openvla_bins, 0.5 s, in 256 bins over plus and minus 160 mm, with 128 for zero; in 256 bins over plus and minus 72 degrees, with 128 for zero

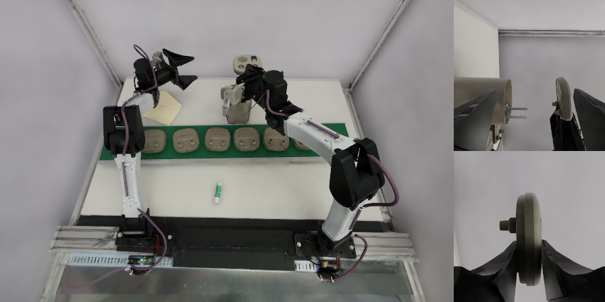R 72 -276 790, -52 -67 53, -3 -60 -80, 24. L -141 -334 924, 76 -56 33, -1 -52 -85, 88. Camera 844, -1 -50 -87

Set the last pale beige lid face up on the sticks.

120 145 150 128 128 128 33 128 128 128 128 128 128 255
